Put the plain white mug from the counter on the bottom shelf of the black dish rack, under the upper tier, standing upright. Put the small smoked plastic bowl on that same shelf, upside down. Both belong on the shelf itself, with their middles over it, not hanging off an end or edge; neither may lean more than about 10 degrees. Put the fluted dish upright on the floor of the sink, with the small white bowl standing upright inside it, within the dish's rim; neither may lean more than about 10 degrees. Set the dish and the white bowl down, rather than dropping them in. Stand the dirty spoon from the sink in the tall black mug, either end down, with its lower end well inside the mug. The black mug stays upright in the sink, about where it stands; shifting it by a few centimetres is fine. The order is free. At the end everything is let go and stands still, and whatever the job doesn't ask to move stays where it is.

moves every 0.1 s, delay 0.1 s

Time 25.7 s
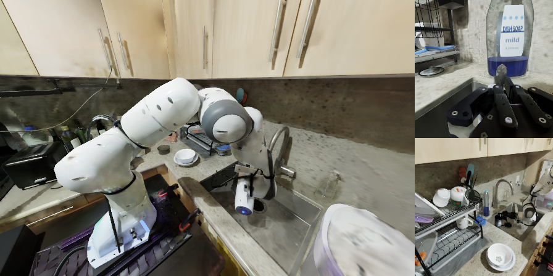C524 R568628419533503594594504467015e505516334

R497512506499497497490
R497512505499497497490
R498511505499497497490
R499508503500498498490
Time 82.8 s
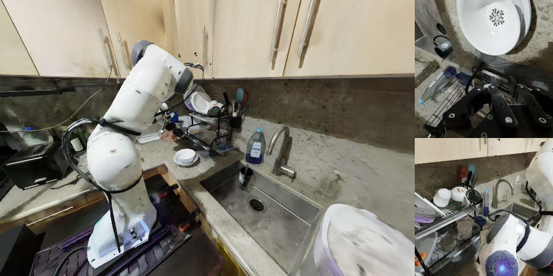C524 R453601465569573498449550570027e459488378

R470524492478500504500e488529533
R468525490477499504500
R474520491479500503500
R473520492480500503500
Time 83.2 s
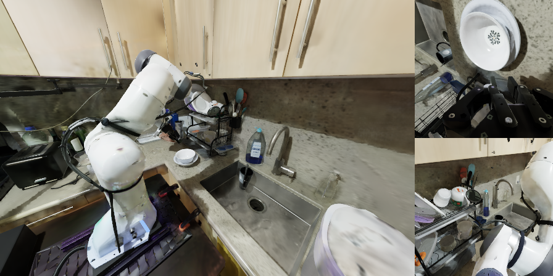C524 R445607463566574487445559559027e457494385

R476520492481500503500
R477519492481500503500
R480517492483500502500
R483515493484501502500
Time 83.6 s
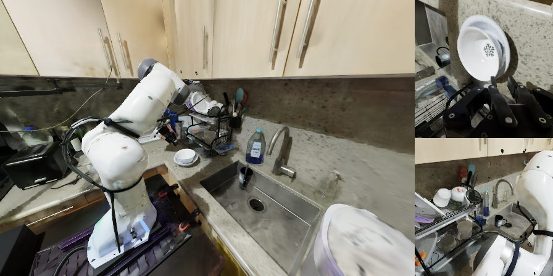C524 R438612461563574478441565548027e454500391

R485512493486501501500
R488510494488501500500
R489508494489501500500
R490508494489501500500
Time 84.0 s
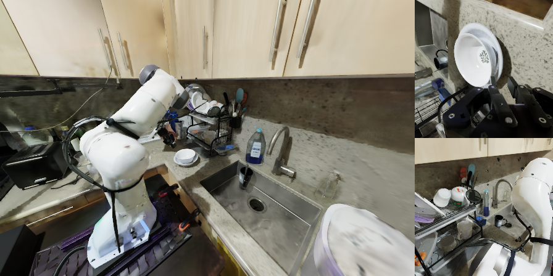C524 R434616460562574473438567542027e453505394

R490507494489501500500
R491507494490501499500
R493505495491502499500
R495503495493502499500
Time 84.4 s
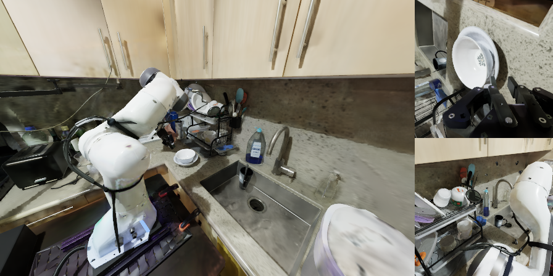C524 R432618459561573470437568538027e452508396

R497501495494502498500
R498500495494502498500
R498500495494502498500
R498500495494502498500
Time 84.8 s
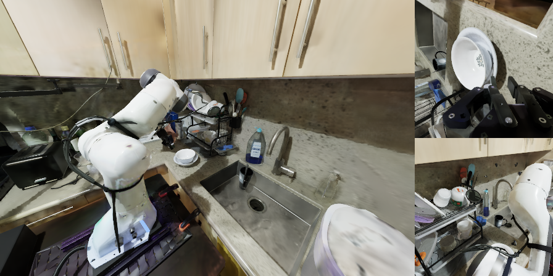C524 R431618459561573469437569537027e451509397

R498501497496501498500
R498501498497501499500
hold
hold
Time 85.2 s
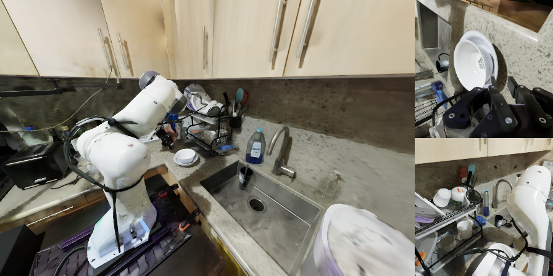C524 R431618458562570465439571534027e449510398

hold
hold
hold
hold
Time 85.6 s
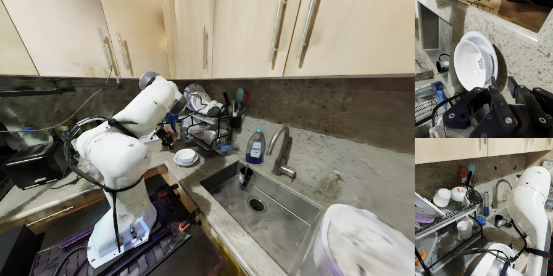C524 R431618458562570464439571534027e449511399

hold
R508508495501500500493
R515516490501500500493
R514516490501500500494
R516521489
R514522491503499501500
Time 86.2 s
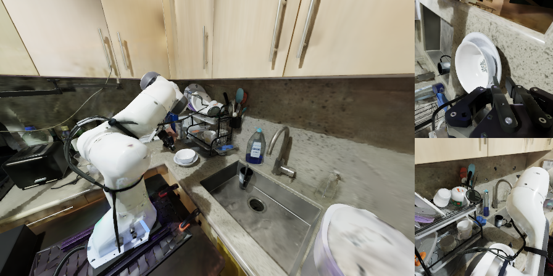C524 R434620456562569462440572533020e451511398

R513522493503498501500
R510518496504498500500
R509517497504498500500
R507515499505498500500
